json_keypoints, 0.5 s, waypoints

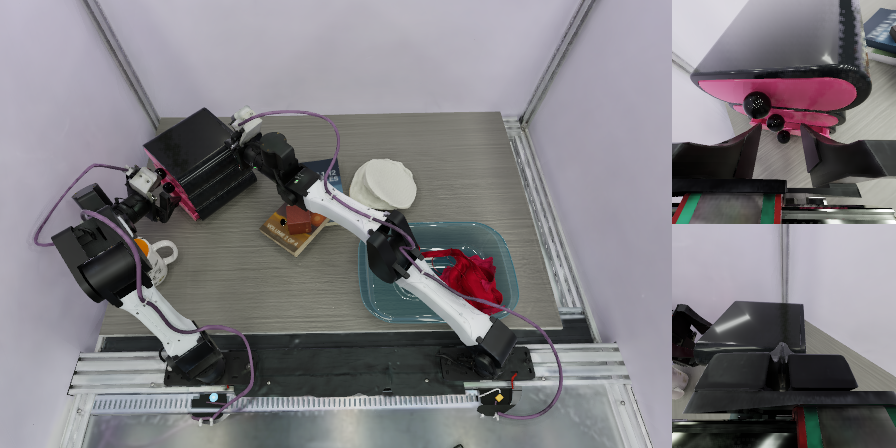R 499 282 201, 64 76 5, 77 -64 -1, 0. L 424 455 103, 85 -48 -24, -53 -81 -25, 61. Camera -182 17 951, 51 0 -86, -1 -100 -1
{"right": {"points": [421.8, 190.6, 195.4, 491.2, 288.8, 201.1, 506.6, 276.0, 201.0]}, "left": {"points": [322.4, 512.0, 132.3, 402.5, 422.0, 93.4, 445.1, 487.4, 113.3]}}

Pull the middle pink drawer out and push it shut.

{"right": {"points": [421.2, 189.9, 174.8, 490.8, 288.1, 171.0, 506.1, 275.2, 170.9]}, "left": {"points": [332.9, 515.1, 128.1, 415.4, 427.9, 87.3, 456.8, 494.3, 110.9]}}
